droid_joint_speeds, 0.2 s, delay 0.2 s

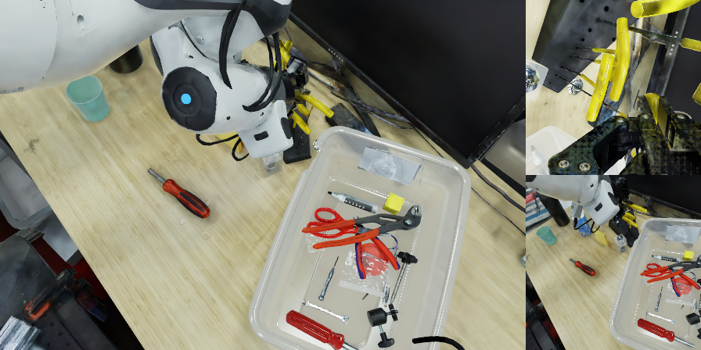R joints -3 25 10 -107 123 185 -41, 704 5 180, 69 6 -72, 71 13 70, 13. Camera 309 -282 813, 33 32 -89, 69 -72 0

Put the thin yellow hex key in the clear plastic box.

[-0.75, -0.28, 0.49, -0.43, -1.80, -0.59, 1.23, 1.00]
